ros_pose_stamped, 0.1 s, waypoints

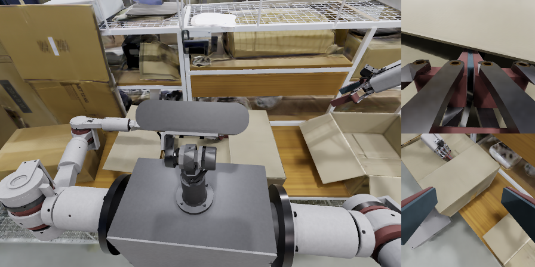R 464 -403 583, 37 53 -76, 81 -58 0, 78. L 585 -80 259, 29 -77 -56, -94 -35 -1, 0. Base. Head 0 47. Camera -130 -41 981, 71 10 -70, 10 -99 -3
right_pose: {position: {x: 0.4638, y: -0.4030, z: 0.5831}, orientation: {x: -0.835, y: -0.429, z: -0.305, w: 0.158}}
right_gripper: {position: 0.0780}
left_pose: {position: {x: 0.5845, y: -0.0802, z: 0.2592}, orientation: {x: 0.724, y: -0.507, z: 0.385, w: 0.265}}
left_gripper: {position: 0.0000}
base: {forward: 0.0000, left: 0.0000, turn_left: 0.000}
head: {pan: 0.000, tilt: 0.819}

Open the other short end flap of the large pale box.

right_pose: {position: {x: 0.4631, y: -0.4028, z: 0.5841}, orientation: {x: -0.836, y: -0.428, z: -0.306, w: 0.153}}
right_gripper: {position: 0.0781}
left_pose: {position: {x: 0.5851, y: -0.0844, z: 0.2592}, orientation: {x: 0.727, y: -0.504, z: 0.383, w: 0.266}}
base: {forward: 0.0000, left: 0.0000, turn_left: -0.001}
head: {pan: 0.000, tilt: 0.808}
